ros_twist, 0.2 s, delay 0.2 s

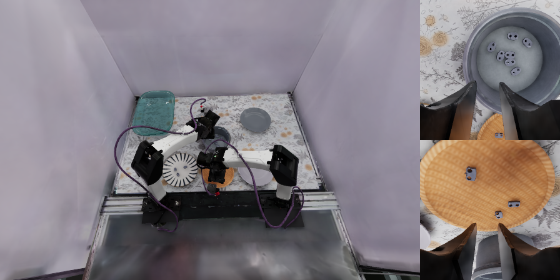R 155 8 64, 1 2 -100, 22 97 3, 27. L 342 59 132, 63 -6 -77, -6 -100 3, 29. Camera -179 38 941, 51 1 -86, -2 -100 -2

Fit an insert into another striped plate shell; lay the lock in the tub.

right_twist: {linear: {x: 0.007, y: 0.018, z: -0.022}, angular: {x: 0.00, y: 0.00, z: 0.00}}
right_gripper: {position: 0.027}
left_twist: {linear: {x: -0.052, y: 0.069, z: 0.002}, angular: {x: -0.04, y: 0.12, z: 0.08}}
left_gripper: {position: 0.029}
